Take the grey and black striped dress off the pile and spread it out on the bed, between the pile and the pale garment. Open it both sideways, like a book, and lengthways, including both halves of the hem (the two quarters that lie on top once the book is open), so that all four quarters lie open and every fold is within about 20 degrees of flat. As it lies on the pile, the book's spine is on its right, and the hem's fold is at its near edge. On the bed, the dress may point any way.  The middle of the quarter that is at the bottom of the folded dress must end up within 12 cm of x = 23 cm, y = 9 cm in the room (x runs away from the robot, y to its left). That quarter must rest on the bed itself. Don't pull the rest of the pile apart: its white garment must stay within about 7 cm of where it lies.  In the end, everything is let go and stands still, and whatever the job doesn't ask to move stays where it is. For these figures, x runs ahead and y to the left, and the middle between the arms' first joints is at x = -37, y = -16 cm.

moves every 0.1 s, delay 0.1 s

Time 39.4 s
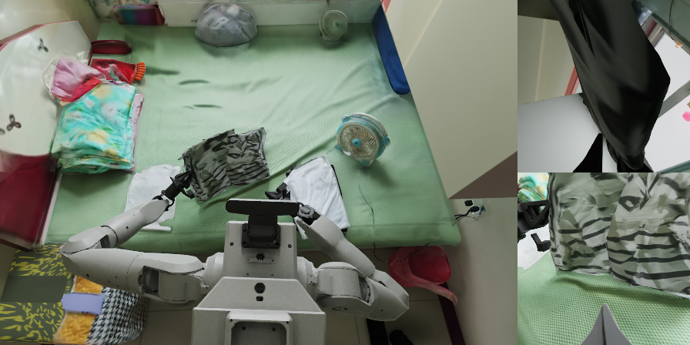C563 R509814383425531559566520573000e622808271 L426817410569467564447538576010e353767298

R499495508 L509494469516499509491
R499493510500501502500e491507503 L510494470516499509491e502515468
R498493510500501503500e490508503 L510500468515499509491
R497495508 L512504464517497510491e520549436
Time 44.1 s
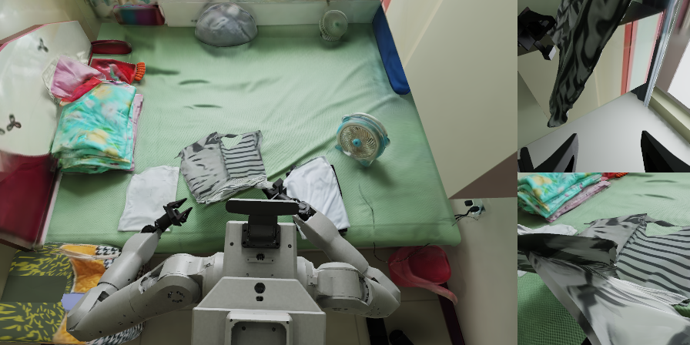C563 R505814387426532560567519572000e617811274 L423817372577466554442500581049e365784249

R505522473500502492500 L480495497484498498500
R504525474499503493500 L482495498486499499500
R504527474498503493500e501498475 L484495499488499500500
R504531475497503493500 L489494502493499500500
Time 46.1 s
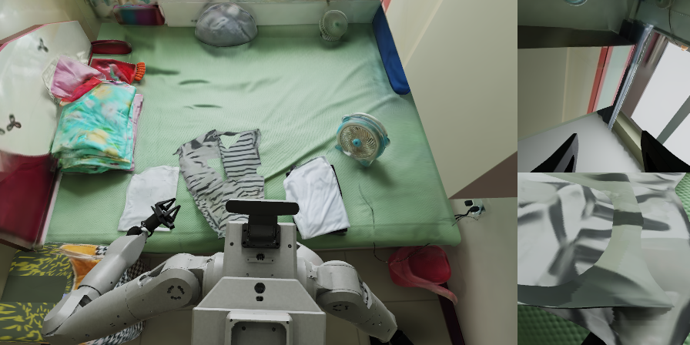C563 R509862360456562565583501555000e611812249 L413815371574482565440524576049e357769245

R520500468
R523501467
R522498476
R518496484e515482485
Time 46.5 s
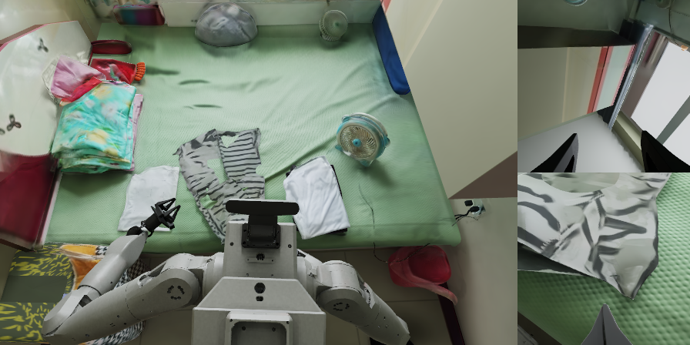C563 R515862349456562565583501556000e618805243 L413815371574482564440524576049e357769245

R514482491e512485489
R512468496
R506472496
R506476497
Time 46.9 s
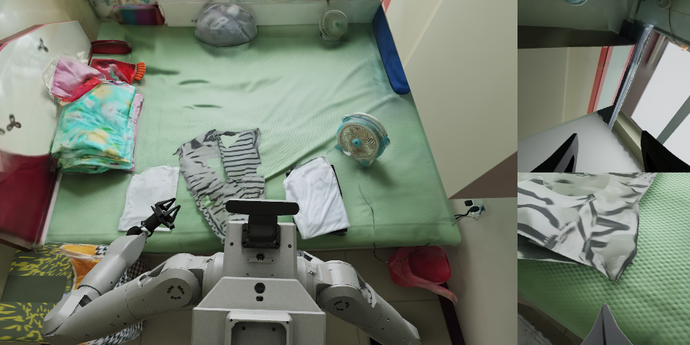C563 R520853347456561566583500555000e623799239 L413815371574482564440524576049e357769245

R507478497
R506477497
R504479498
R503485498
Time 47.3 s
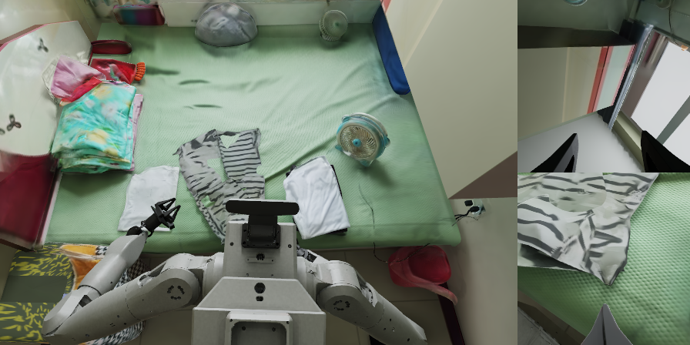C563 R522845346456561566583500556000e626796239 L413815371574482564440524576049e357769245

R503488498
R502489498
R502491499
R502492499
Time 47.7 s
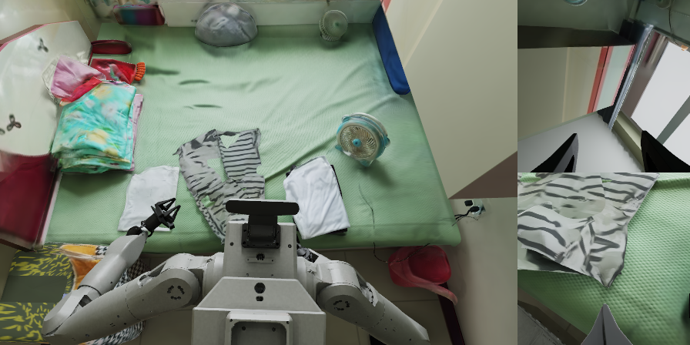C563 R523840346456561566583500556000e628795239 L413815371574482564440524576049e357769245

R502492499
R502492499e499498496
R502494499e499499496
R501497498
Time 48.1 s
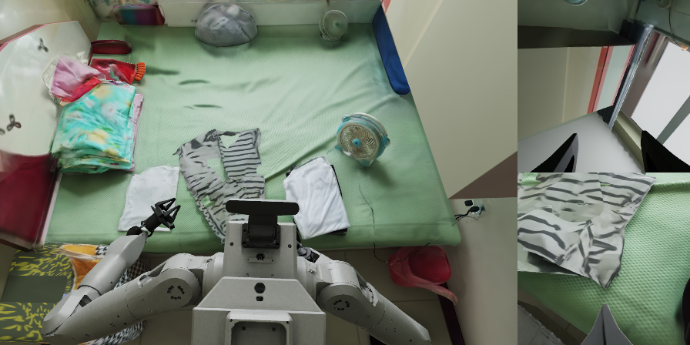C563 R524837346456561566583500555000e628794238 L413815371574482564440524576049e357769245

R500498499
hold
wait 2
R494498506498499499500
R488498512497498498500
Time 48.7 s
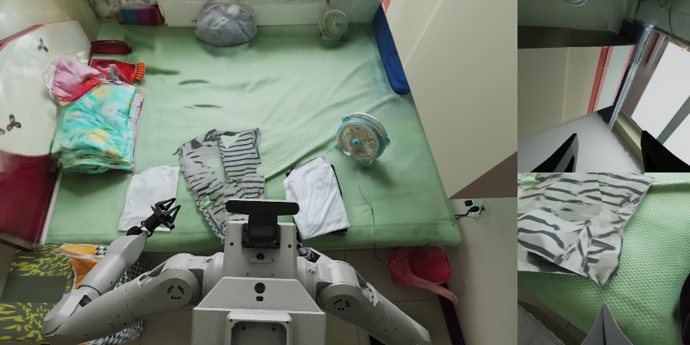C563 R524837346457563565583500555000e627795239 L413815371574481564440524576049e357769245

R480495525497498498500
R476493532497498497500
R477495531497498497500
R475493532497498498500e475530545
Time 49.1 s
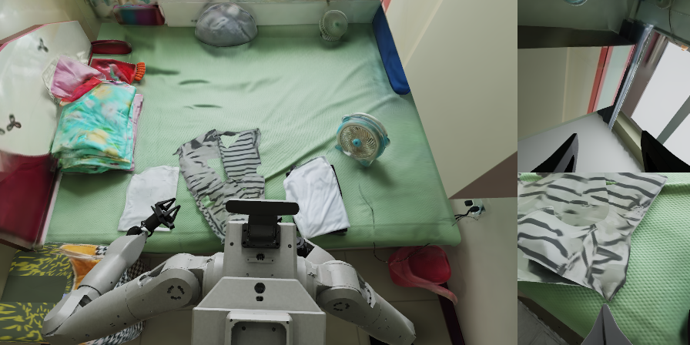C563 R518837353458568560581499558000e620805246 L413815371574481564440524576049e357769245

R475494532496498497500e476527551
R474495535496497496500e489517571
R473494540496497495500e499507592
R469493542495496495500e503498607
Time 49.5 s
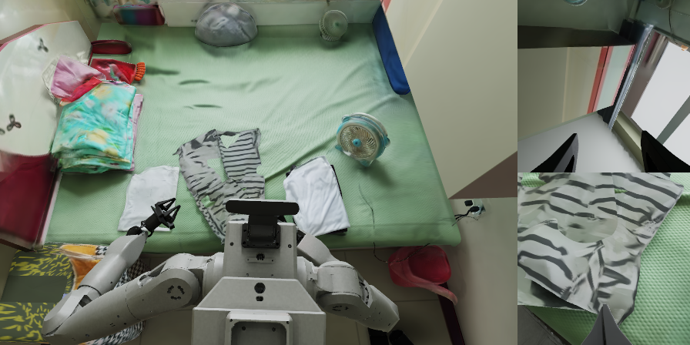C563 R509836361458573554579501561000e613813261 L413815371574481564440524576049e357769245

R467495546494496493500e501491619
R474496541495496493500e505486609
R471496547495496492500e499482617
R467496552494496491500e492477624
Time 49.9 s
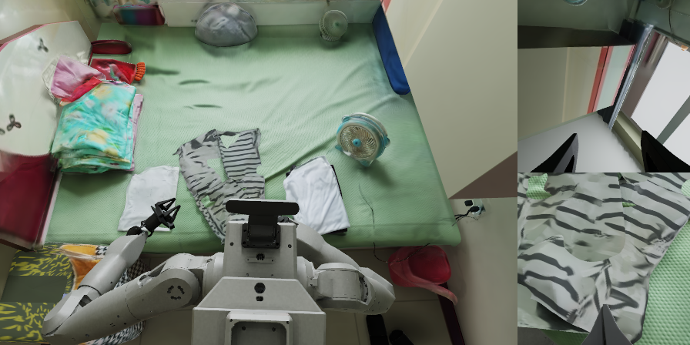C563 R502835367457575550578503563000e613813281 L413815371574481564440524576049e357769245

R463496557493496490500e486472631
R468496552494496491500e489469620
R464496556494496490500e479469618
R459495561493496490500e472466620
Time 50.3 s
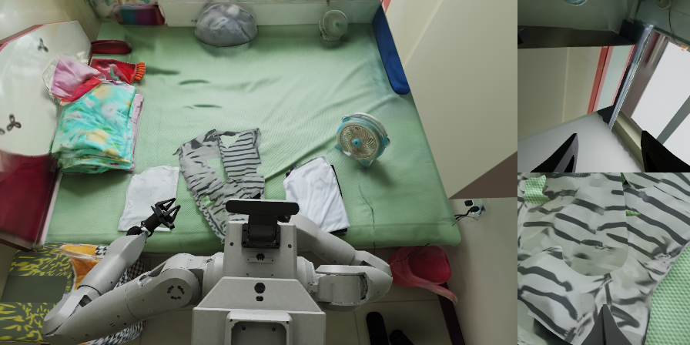C563 R497836374458579545576503565000e612811298 L413815371574481564440524576049e357769245

R458496563493497490500e466463619
R454497567493497489500e460460618
R462496559494497490500e467458606
R459497561494497490500e461457602
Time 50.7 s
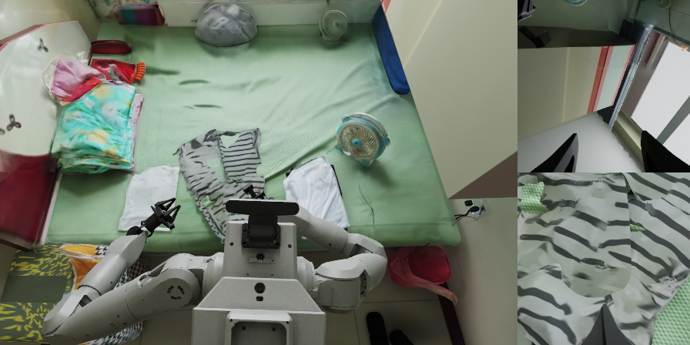C563 R491837381460582541575504566000e608808313 L413815371574481564440524576049e357769245

R457497563494497490500e455457598
R455499566494498490500e450456593
R453500567494498490500e446455589
R452501567495498491500e443453584
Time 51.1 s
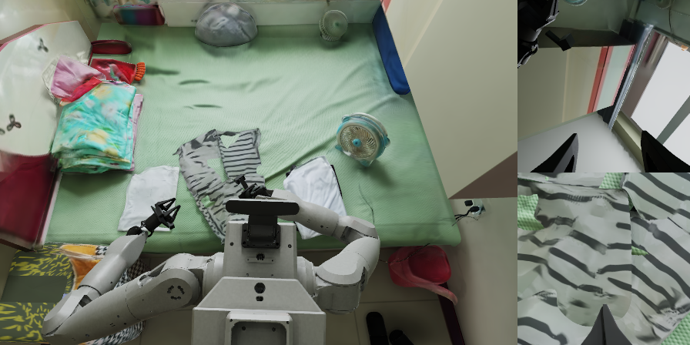C563 R483838391464587535574503568000e601802331 L413815371574481564440524576049e357769245

R461498555496499492500e454454571
R462499554497499493500e453456564
R462501553497499494500e452458556
R463502551498499495500e451462548
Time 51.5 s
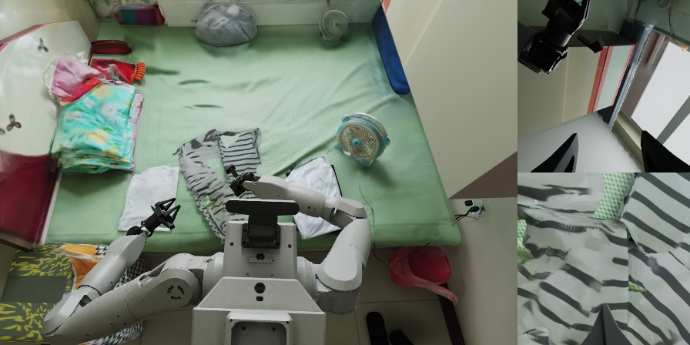C563 R474841404470591529573502569000e590792348 L413815371574481564440524576049e357769245

R464505547499499496500e452467539
R467507540e456473530
R477505527501500499500
R484510517
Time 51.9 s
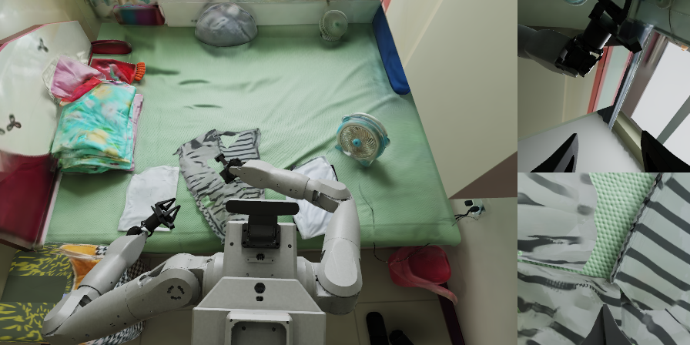C563 R460844421473592527572501569000e574781362 L413815371574481564440524576049e357769245

R489519513e481486511
R493521512e483484512
R493511513
R491499516
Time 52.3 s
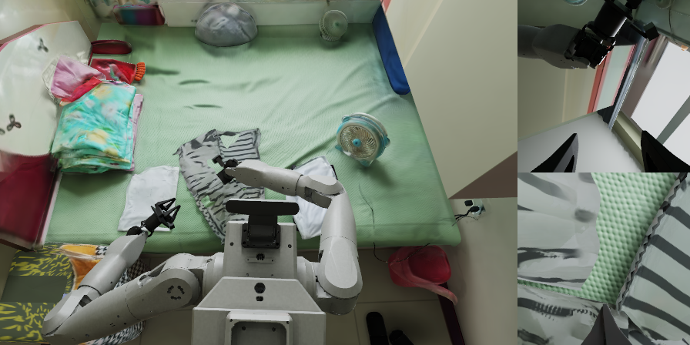C563 R458853423475593526572501570000e567778365 L413815371574481564440524576049e357769245

R493502510
R496506505
R497508504e493495503
R497508503e493495503
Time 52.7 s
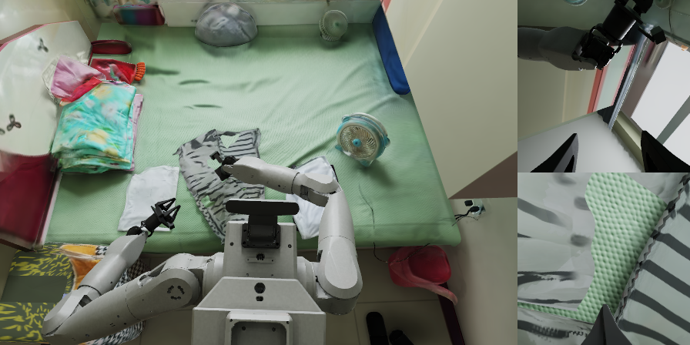C563 R456854427474593527572500569000e564777366 L413815371574481564440524576049e357769245

R497506504
R496502507
R497502505
R499501504
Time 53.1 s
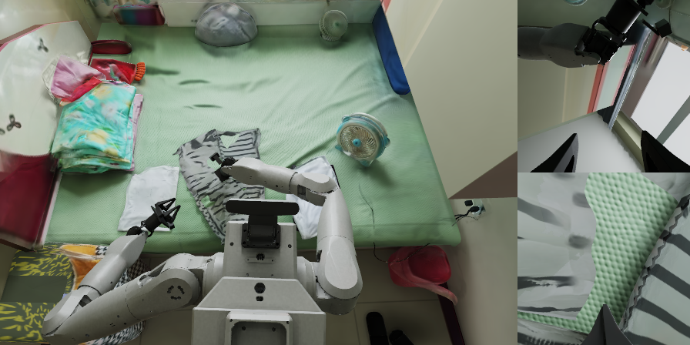C563 R455857427474593526572500570000e562777366 L413815371574481564440524576049e357769245

R500499502
R500499502
R500499502
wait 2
R500503501
R500506501
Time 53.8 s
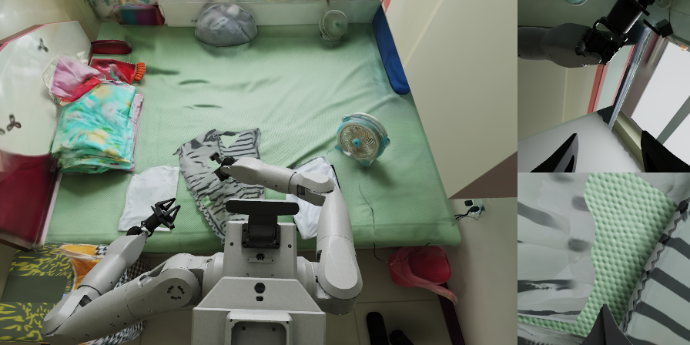C563 R455857428474593527572500569000e561777366 L413815371574481564440524576049e357769245

R500507500
R500508499
R500508498
R500509498
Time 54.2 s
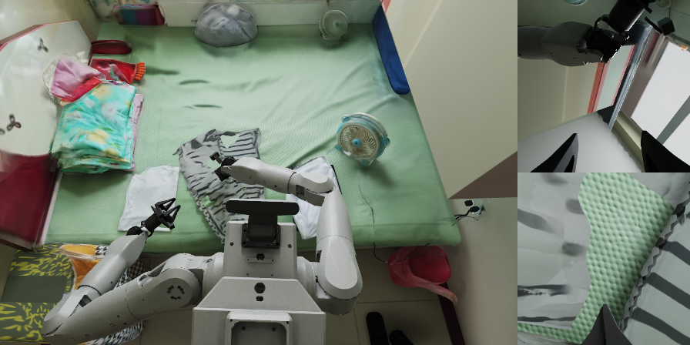C563 R455859429474593528572500569000e561777366 L413815371574481564440524576049e357769245

R500510497
R500510497
R499507497e497509495
R499508498e497509494
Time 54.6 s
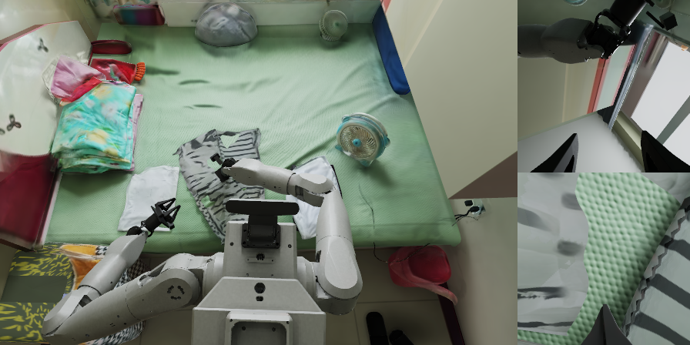C563 R455861429474592528572499569000e560778366 L413815371574481564440524576049e357769245

R500511496
R500508497
R500507497
R500509497
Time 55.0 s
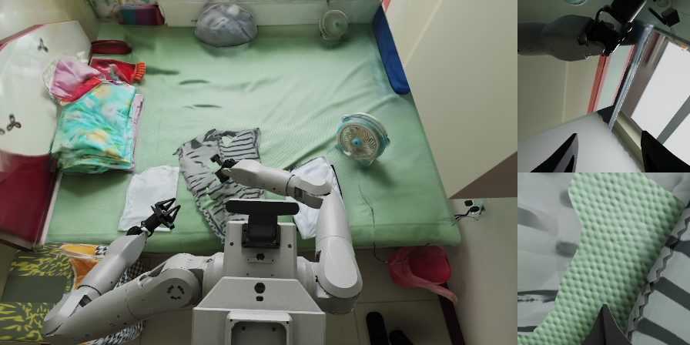C563 R455863429474592528572500569000e559780365 L413815371574481564440524576049e357769245

R500500500
R500500500
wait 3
R501503499
R501504499
R502504498
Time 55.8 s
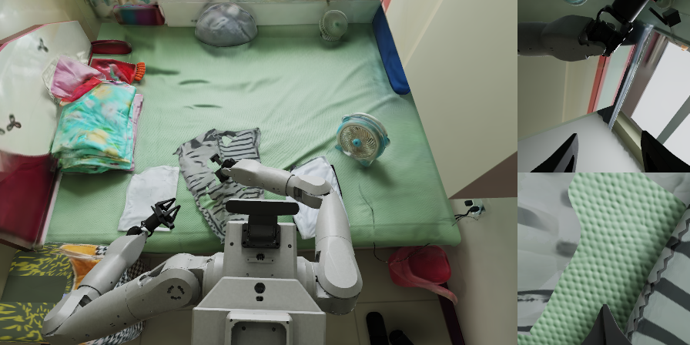C563 R454863429474592527572500569000e559780365 L413815371574481564440524576049e357769245

R505505495
R507506491
R509507488
R511509485
R509509488e510510493
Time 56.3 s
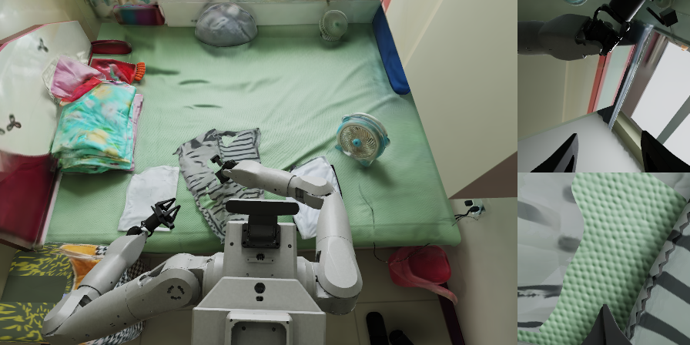C563 R455863428473592529572500569000e561781364 L413815371574481564440524576049e357769245

R509510488e510510493
R508512486
R510512486
R511513486
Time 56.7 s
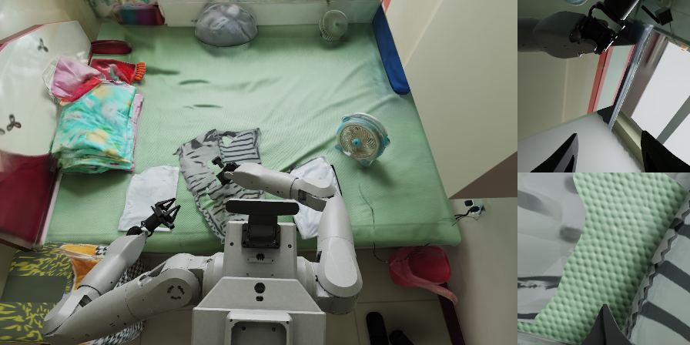C563 R456863425473591530572499569000e564782363 L413815371574481564440524576049e357769245

R511514486
R511514486
R510514487
R510515487
